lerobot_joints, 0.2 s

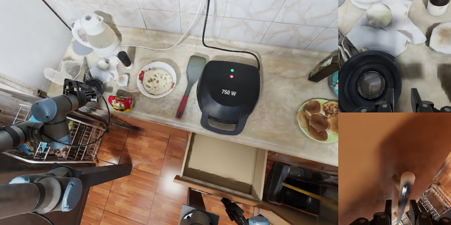R joints -161 -143 -141 -46 142 -42, 124 -465 -124, 58 75 -33, -50 0 -87, 27. L joints -79 -96 -146 4 89 11, 475 295 74, 55 7 -83, 1 -100 -8, 26. Camera 294 -250 814, 22 18 -96, 25 -96 -13
{"right_j1.pos": -160.8, "right_j2.pos": -142.6, "right_j3.pos": -141.1, "right_j4.pos": -46.0, "right_j5.pos": 142.0, "right_j6.pos": -41.8, "right_grip.pos": 30, "left_j1.pos": -79.2, "left_j2.pos": -95.9, "left_j3.pos": -146.0, "left_j4.pos": 4.3, "left_j5.pos": 89.4, "left_j6.pos": 11.0, "left_grip.pos": 29}

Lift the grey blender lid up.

{"right_j1.pos": -161.3, "right_j2.pos": -142.2, "right_j3.pos": -141.2, "right_j4.pos": -46.7, "right_j5.pos": 141.6, "right_j6.pos": -42.2, "right_grip.pos": 31, "left_j1.pos": -81.2, "left_j2.pos": -99.8, "left_j3.pos": -144.2, "left_j4.pos": 6.3, "left_j5.pos": 92.5, "left_j6.pos": 6.1, "left_grip.pos": 29}
